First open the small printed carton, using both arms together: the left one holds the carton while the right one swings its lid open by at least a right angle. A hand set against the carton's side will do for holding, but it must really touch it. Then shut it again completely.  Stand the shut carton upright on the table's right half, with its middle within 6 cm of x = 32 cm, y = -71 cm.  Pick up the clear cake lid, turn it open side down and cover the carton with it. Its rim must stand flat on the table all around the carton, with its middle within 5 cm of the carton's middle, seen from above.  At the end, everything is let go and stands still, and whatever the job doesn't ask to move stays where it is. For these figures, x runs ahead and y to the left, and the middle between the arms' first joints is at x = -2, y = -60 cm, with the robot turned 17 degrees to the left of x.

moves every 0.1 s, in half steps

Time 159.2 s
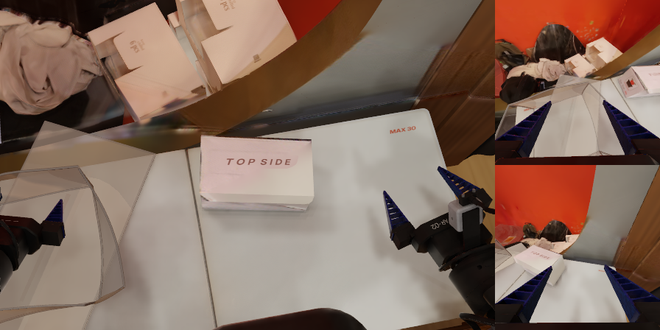C572 R566728321460527588591503541104e615680202 L407733316510561579599498489103e413716206

R486514499503494495477 L515496499494514499460
R472526496509488490477 L531490497488526499460
R463536493511486488487 L535486498485530501460
R458540494509484488500 L539486499484534500460
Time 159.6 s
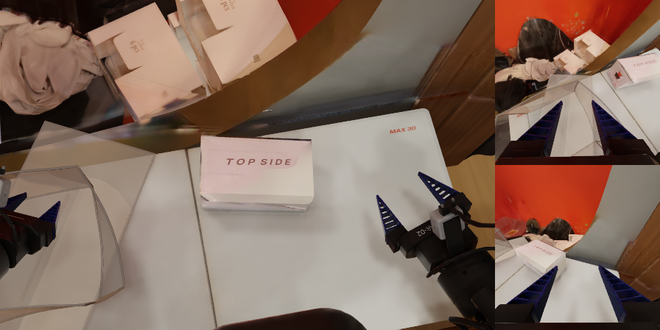C572 R561734320455525586587493548081e614684203 L414731315524567570596496471052e406711211

R458540494509484486500 L539488499484534500460
R458540494512484484500 L541488499484532498460
R458540494511484486500 L545490500482532498472
R460538497509482486500 L545490502482532500488
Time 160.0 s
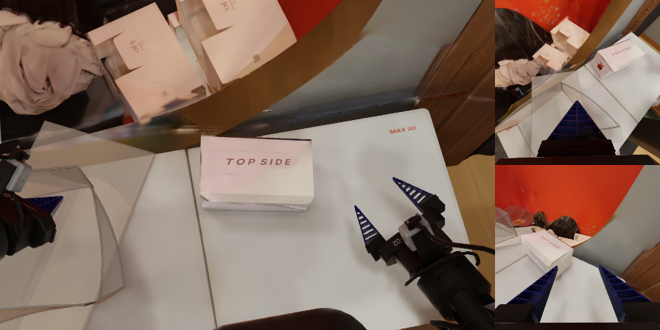C572 R552742319447524582580480557081e613690207 L423728314540575553586490450000e400704222

R462534497509482486500 L547494503482530500500
R462534495512482484500 L551496504482530498500e476452558
R464534496512484484500 L556502507480532497500e481448563
R466532496509484486500 L555510511480530499500
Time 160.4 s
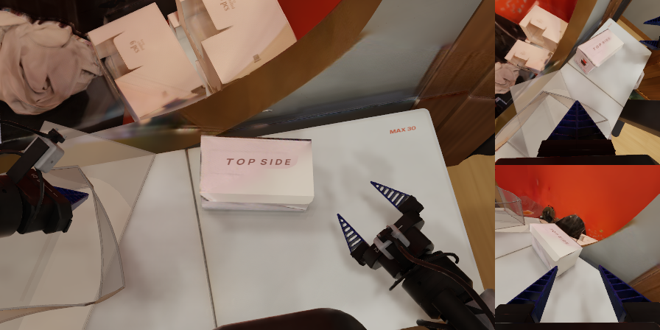C572 R545748318440524577569467564081e612694212 L434728315551580532572480434000e397696235

R470526497509484486500 L558520518480526497500
R474522498509486486500 L561528522481522495500e522470571
R480518499507490489500 L551528520484516496500e518470556
R482516500506490491500 L537536525488508497500
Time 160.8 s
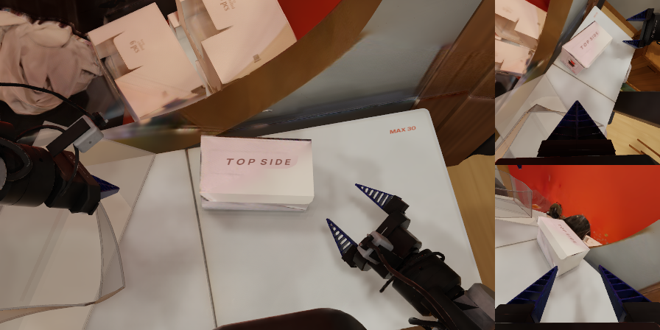C572 R540753318436525572560457568081e611696216 L445734320556581515562470427000e402691249

R480516499506488491500 L540544530491504496500
R480516499507488489500 L540550530491502496500
R482514500507488489500 L535552533495498497500
R484514498507488489500 L531556536497492495500
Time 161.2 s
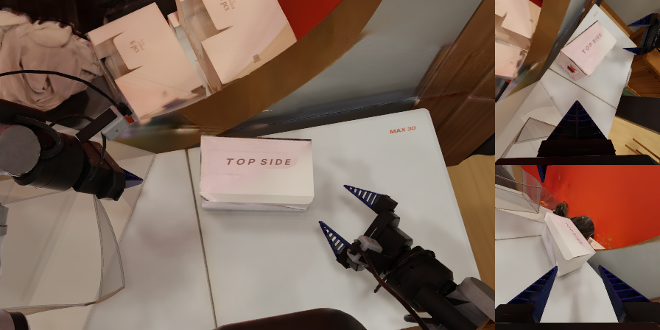C572 R536756318432527568551450570081e612697220 L453744326559580512561465429000e409692256

R484514498507488487500 L529556534497490495500e530506519
R484514500507488487500 L527558533499488496500e528510513
R485514501507490489500 L523554532501486496500
R487512501506492491500 L519546525501488496500
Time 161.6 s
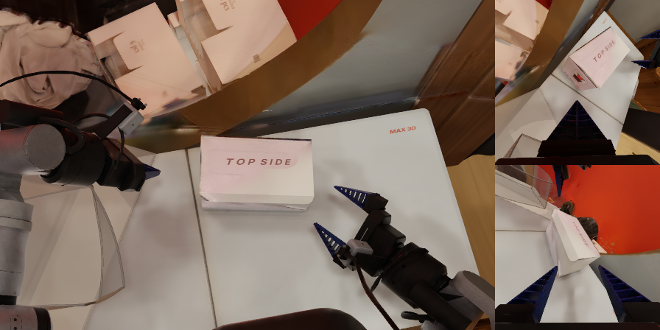C572 R533758318429529564541443571081e612698224 L459754334561578517566463434000e415695259

R490508500504492493500 L512538519501490496500
R494504501503496497500 L506522510500494498500
R496506501503496497500 L504520507500494500500
R492506500503494495500 L508520510502492499500
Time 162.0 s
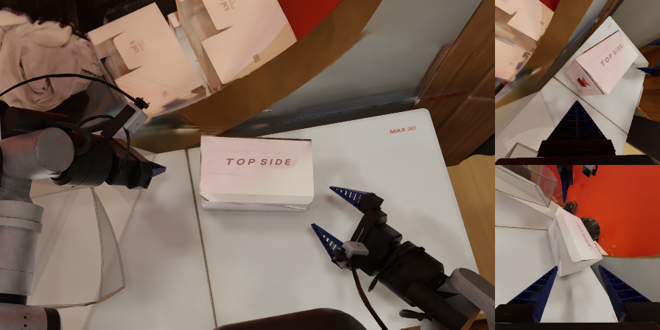C572 R532759318428530562537440571081e612698225 L460759336561576522569463437000e418697259

R492504500503494495500 L508522508500492498500
R494506499503496495500 L504518507
R496506499503496497500 L504512507502496500500
R496504501501496496500 L503510507502496499500
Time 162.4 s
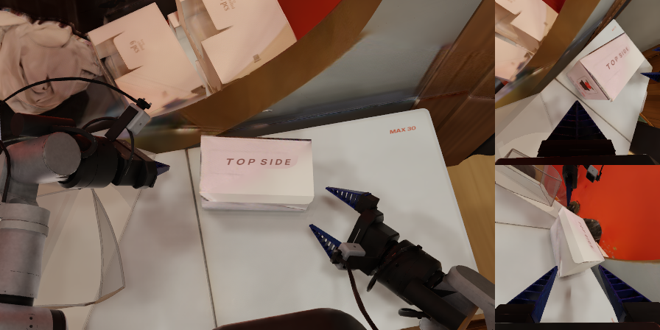C572 R531760318427531561533438571081e612698227 L461762338560576525571463440000e419698259

R496502501 L503512503500496498500
R496502501502498499500 L503510505
R496504499502496499500 L505510505502496500500
R496502499 L503506505
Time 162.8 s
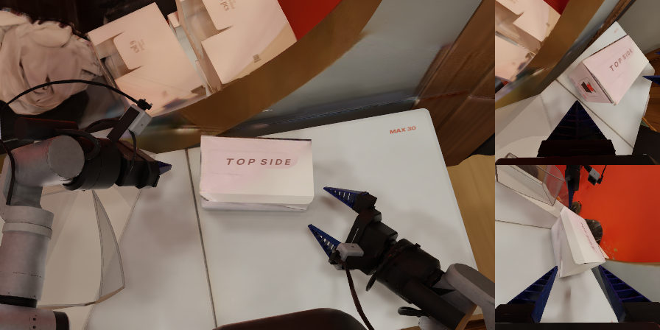C572 R530761318426531560531437571081e612698228 L462764339560575527572463441000e420699258

L502504500
hold
hold
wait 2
R486502509 L514506501
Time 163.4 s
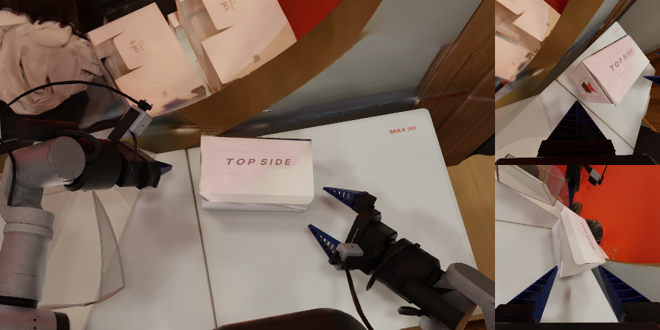C572 R529761318426532559530437571081e612699229 L462765339560575527572464441000e420699258

R474502516 L528514502
R467502519500502500500 L536516502
R467504519 L534516502
R465502519 L533514501
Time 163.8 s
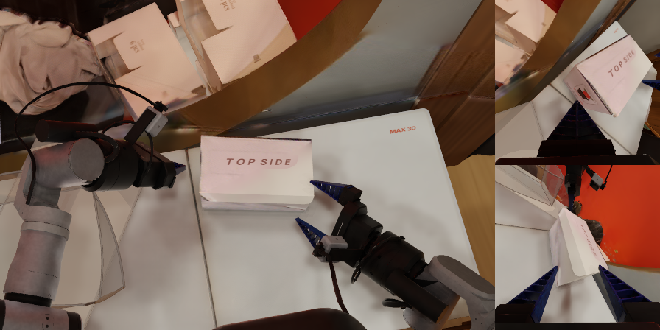C572 R523762322426532560530436571081e609702232 L469768340560575527572464441000e424701259

R467504519 L531512501
R475504521 L524506502
R482502525 L520504501
R499494522 L518502500
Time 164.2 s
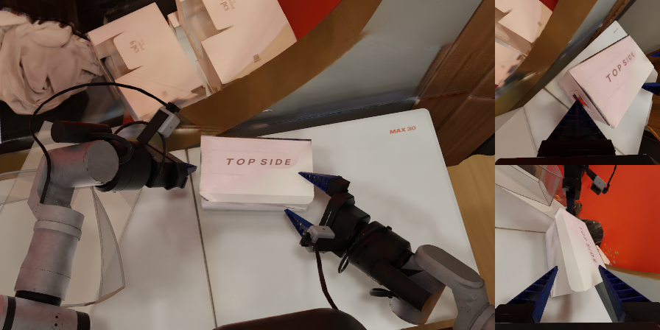C572 R519762326426532560530436571081e607704237 L474769340560575527572463441000e426701260

R509486516 L519500498
R510476511 L513498499
R505464505 L507500497
R501458502 L504502499
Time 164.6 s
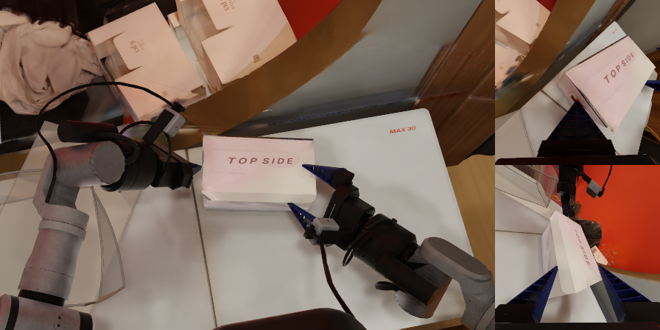C572 R520756328426532560530436571081e610700239 L476769340560575527572464441000e427702260

R502458500 L504502499
R505454505498502501500 L504500499
R506452512495502503500 L504500499
R503448521493504504500 L504500499
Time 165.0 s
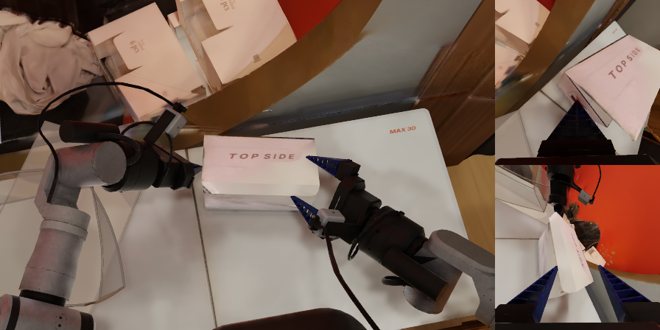C572 R521747329427533560532439572081e614694242 L477769340560575527572464441000e427702260

R504448528492504506500 L504500499
R502450535491504510500 L504500499
R502454544487506511500 L506500499
R503460548487506511500 L506500499
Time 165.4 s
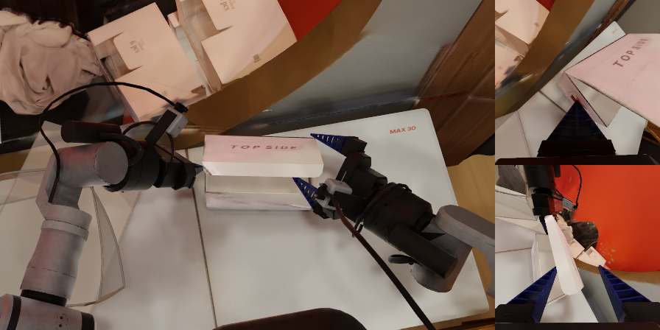C572 R522738337427532560539448576081e616686250 L477769340560575527572464441000e427702260

R502466552487506511500 L504500499
R502472554485506511500 L504498499
R503474556487506511500 L504498499
R505482559487506511500 L506500499
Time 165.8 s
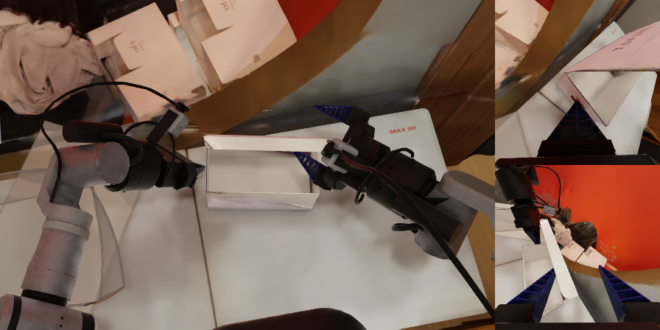C572 R522732348427532560547460579081e615680260 L478769340560575527572464441000e428702260

R504490561485506511500 L507500497
R506494561488506509500 L507500497
R507498559489506510500 L506500499
R506502536493504504500 L504502499
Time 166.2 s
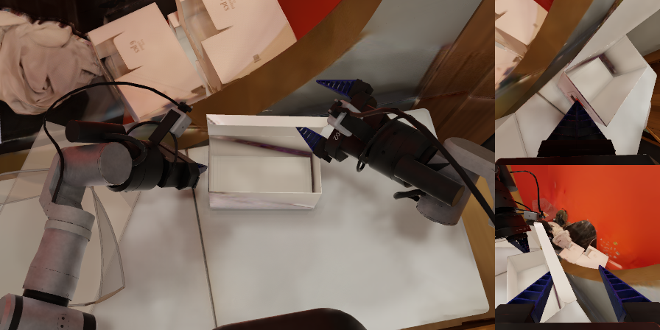C572 R523731359427532560552470580081e611675270 L479769340560575527572464441000e428702260

R503506530495504503500 L502502499
R501510529492504506500 L502502499
R503510530492502506500 L504500499
R502506519
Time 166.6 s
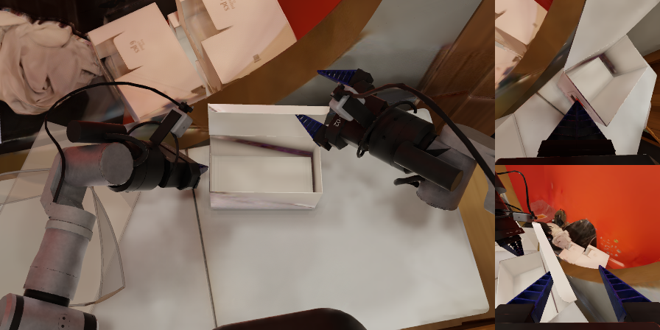C572 R524732365427532560554475580081e608673274 L479769340560575527572463441000e428702260

R501506515498502501500
R499506514 L502500499
R501506515497502503500
R501504513
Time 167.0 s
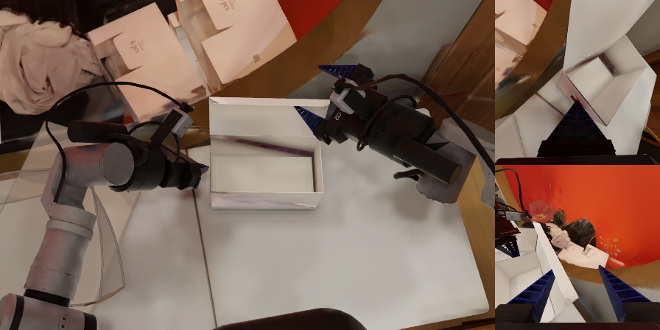C572 R525733367427532560555476580081e607673276 L480769340560575527572464441000e428702260

R499504512497502503500 L502502499
R497504512
R498504510497500503500
R500504508
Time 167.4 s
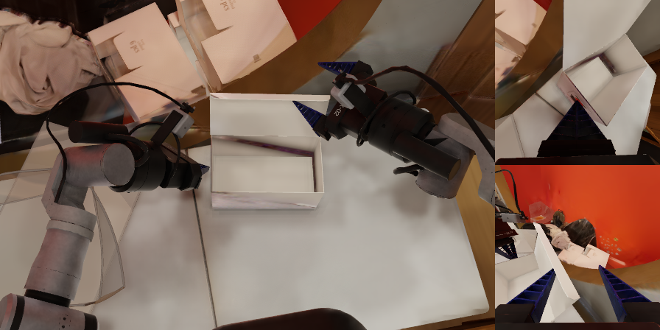C572 R525734369427532560556479580081e605673277 L480769340560575527572463441000e428702260

R501502506
hold
hold
hold
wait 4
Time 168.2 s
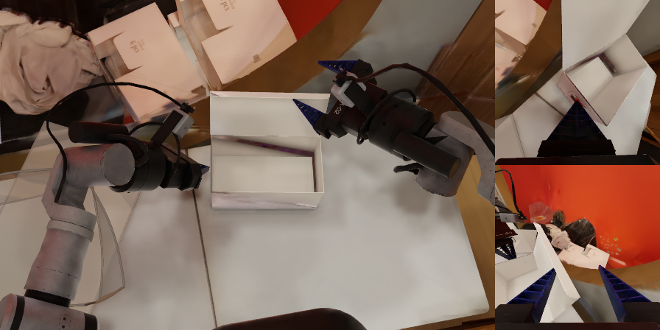C572 R525734370427532560556479580081e605674277 L480769340560575527572463441000e428702260

R497506477498500500489
R494512454498500500489
R497516442498500501493
R497514442
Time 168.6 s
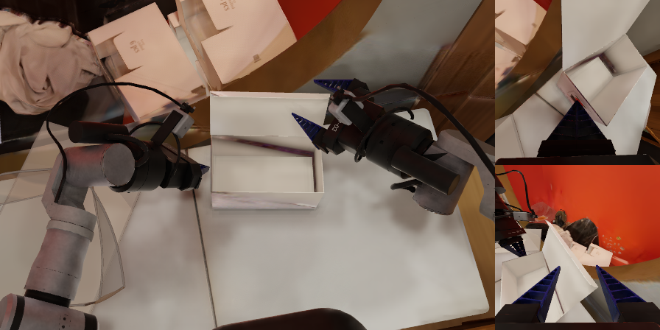C572 R523736361426532560556480580071e609676272 L480769340560575527572463441000e428702260

R498508438502498499500
R497508432503498495500
R499510424506496493500
R500510420506494491500
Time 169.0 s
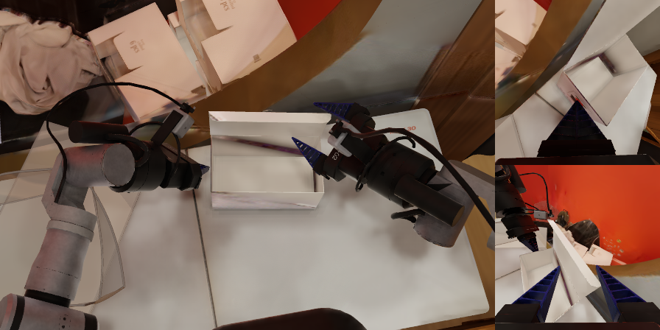C572 R523735349426531559553473580071e614681261 L480769340560575527572464441000e428702260

R501518424509494488500
R504520431515494487500
R501526434517492488500
R504532437518492486500
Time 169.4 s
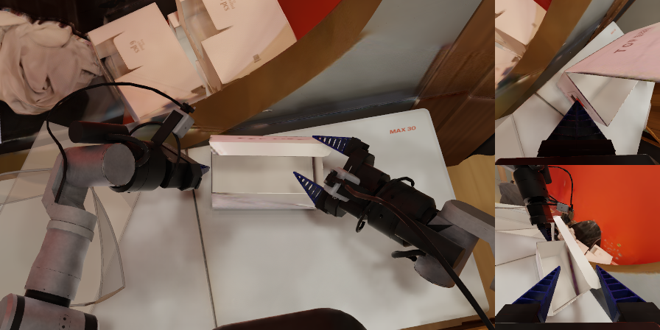C572 R523740335425532559545459579071e616687249 L480769340560575527572464441000e428702260

R503540445518492484500
R501546451518492484500
R499548461515494487500
R501550469513494489500
